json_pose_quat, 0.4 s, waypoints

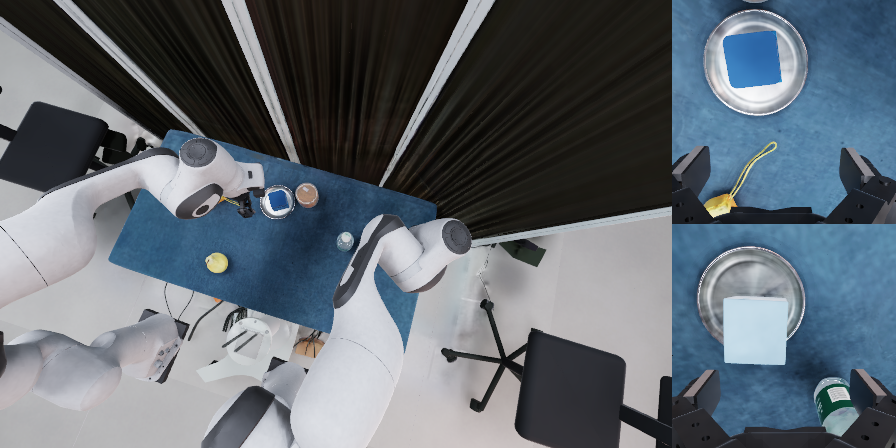R 554 -432 180, -1 15 -99, -91 41 7, 85. L 547 58 192, -1 0 -100, -89 -46 1, 85. Camera 418 -278 1002, 17 6 -98, 33 -95 0
{"right": {"position": [0.554, -0.432, 0.180], "rotation": [0.034, -0.541, 0.838, 0.064], "gripper": 0.085}, "left": {"position": [0.547, 0.058, 0.192], "rotation": [0.001, 0.855, -0.519, -0.003], "gripper": 0.085}}

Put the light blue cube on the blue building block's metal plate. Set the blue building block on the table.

{"right": {"position": [0.573, -0.446, 0.142], "rotation": [0.041, -0.526, 0.847, 0.071]}, "left": {"position": [0.587, 0.028, 0.155], "rotation": [-0.003, 0.877, -0.480, -0.004]}}
